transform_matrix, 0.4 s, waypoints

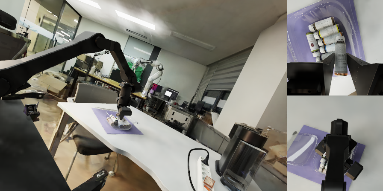R 505 30 73, 26 -1 -97, -50 -86 -13, 21. Camera -10 -404 305, 83 55 -9, 54 -75 39
matrix: 0.829 -0.495 0.259 0.505 -0.511 -0.860 -0.009 0.030 0.228 -0.125 -0.966 0.073; gripper: 0.021

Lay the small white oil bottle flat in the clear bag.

matrix: 0.833 -0.453 0.318 0.513 -0.464 -0.885 -0.048 0.035 0.303 -0.107 -0.947 0.074; gripper: 0.015
